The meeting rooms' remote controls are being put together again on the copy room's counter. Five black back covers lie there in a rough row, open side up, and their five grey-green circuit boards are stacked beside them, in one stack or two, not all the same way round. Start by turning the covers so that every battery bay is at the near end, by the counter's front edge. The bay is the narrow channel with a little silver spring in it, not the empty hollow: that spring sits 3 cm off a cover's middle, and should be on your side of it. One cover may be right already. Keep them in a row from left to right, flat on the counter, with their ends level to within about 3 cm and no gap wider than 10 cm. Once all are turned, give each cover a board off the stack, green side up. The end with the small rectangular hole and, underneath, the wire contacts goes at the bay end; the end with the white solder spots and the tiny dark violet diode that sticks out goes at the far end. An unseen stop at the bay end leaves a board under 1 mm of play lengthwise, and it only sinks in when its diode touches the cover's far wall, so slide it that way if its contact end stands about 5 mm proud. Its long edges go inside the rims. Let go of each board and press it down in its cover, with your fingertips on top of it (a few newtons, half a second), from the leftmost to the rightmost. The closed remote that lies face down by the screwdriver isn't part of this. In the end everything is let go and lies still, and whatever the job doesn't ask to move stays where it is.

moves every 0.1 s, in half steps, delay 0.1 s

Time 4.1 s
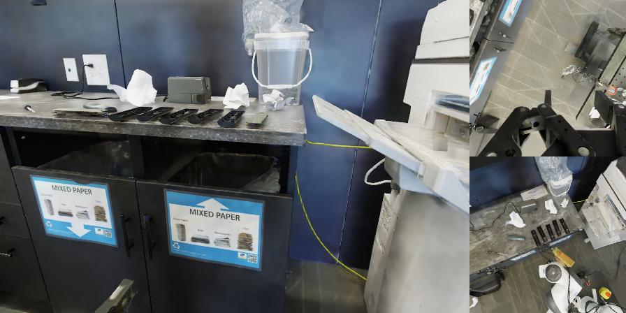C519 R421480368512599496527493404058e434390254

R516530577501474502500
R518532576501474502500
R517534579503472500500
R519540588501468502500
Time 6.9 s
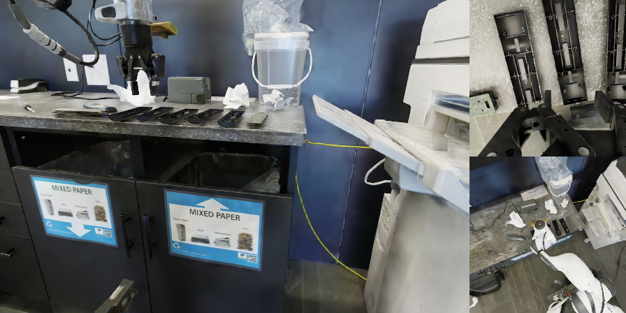C519 R438523436503600502593498464058e435421321

R512510548498480504500
R509510540497482502500e536554533
R507508534497484502500e538550529
R508504524497490502500
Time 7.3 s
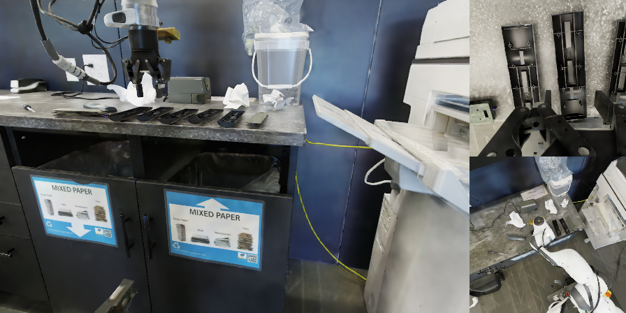C519 R439525441502600502596499472058e438426325

R511502522498490504500
R511502522497486502500
R508504521497482502500
R506504523497484502500
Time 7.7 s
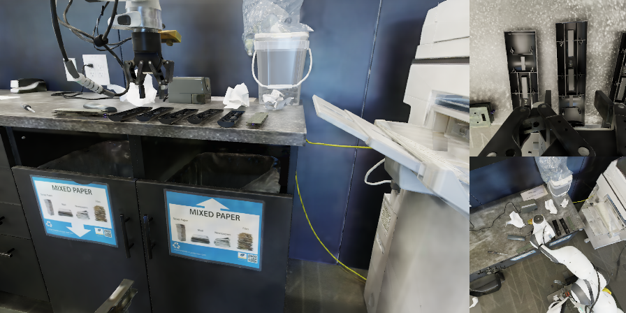C519 R440526444501600501598499479058e442432327

R507504517498490504500
R509502513500494503500
R506500508
R502498503
